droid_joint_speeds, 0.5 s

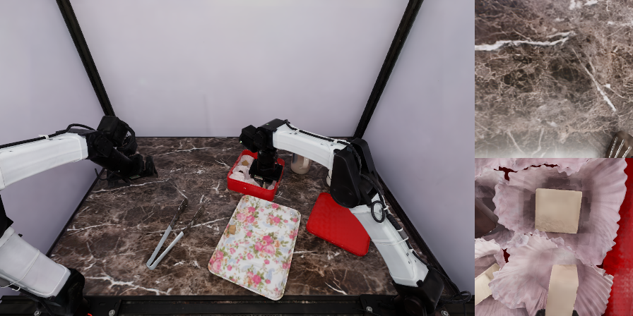R joints 44 142 132 -76 7 63, 384 -90 54, 11 -6 -99, -38 -93 1, 15. L joints -9 86 64 -42 7 -22, 347 322 123, 39 -19 -90, 13 -96 26, 95. Camera -171 11 658, 76 0 -65, 0 -100 0

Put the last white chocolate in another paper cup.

[0.00, 0.00, -0.01, 0.01, 0.00, 0.00, 0.91, 0.00, 0.00, 0.00, 0.00, 0.00, 0.00, 0.00]
